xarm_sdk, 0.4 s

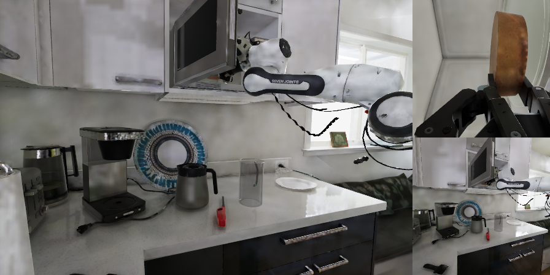R 828 317 616, 94 33 -4, -4 -1 -100, 31. Camera -58 701 376, 93 -35 -8, -35 -94 1
arm.set_servo_cartesian([827.8, 316.5, 615.5, -92.2, 0.2, -70.8])
arm.set_gripper_position(304)

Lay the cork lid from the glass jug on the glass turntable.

arm.set_servo_cartesian([827.6, 317.6, 591.2, -92.4, 0.2, -70.7])
arm.set_gripper_position(0)
